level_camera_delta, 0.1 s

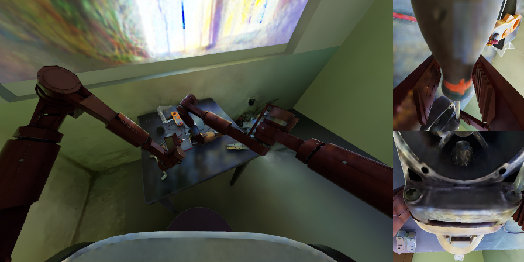R 16 606 477, 33 93 16, -38 -3 93, 76. L -131 592 437, 3 58 81, -26 -78 57, 26. Base. Camera 663, -2 74 67, 100 2 0

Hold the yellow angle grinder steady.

R497500498498498503459 L502496503491501496474 B500500500
